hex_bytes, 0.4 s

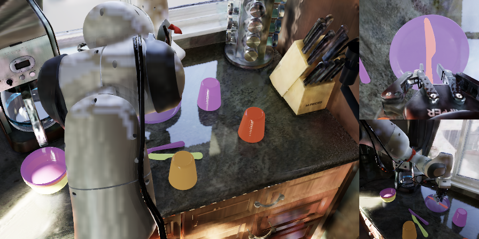R -70 825 896, 0 100 0, -13 0 99, 37. Camera 860, 0 72 69, 100 0 0

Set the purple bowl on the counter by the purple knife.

8A174B5927BF80D6357F3
